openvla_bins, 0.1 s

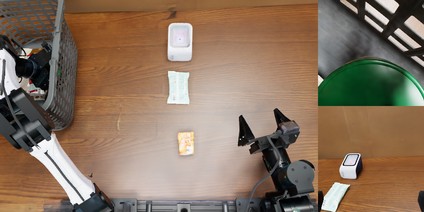R 274 29 731, -23 -90 37, 97 -17 17, 101. L -369 -110 949, 39 5 92, 63 71 -31, 72. Camera 915, -5 -33 -94

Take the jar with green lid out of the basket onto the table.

128 128 128 128 128 128 254 128 128 128 128 128 128 149
